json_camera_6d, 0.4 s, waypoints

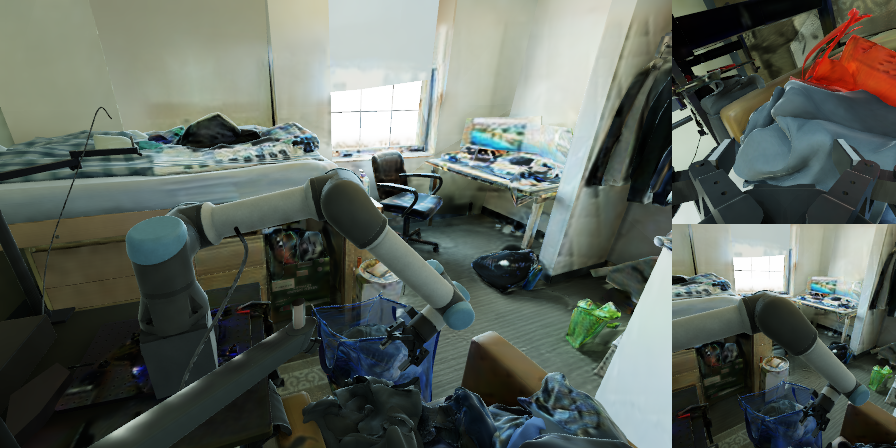R 167 400 929, -75 64 -15, 62 77 14, 85. Camera 1434, 0 -92 -39
{"arm": {"position": [0.167, 0.400, 0.929], "rotation": [-0.207, -0.014, 0.978, 0.623, 0.769, 0.143], "gripper": 0.085}}

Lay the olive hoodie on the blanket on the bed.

{"arm": {"position": [0.213, 0.373, 0.811], "rotation": [-0.275, -0.090, 0.957, 0.673, 0.693, 0.259], "gripper": 0.085}}
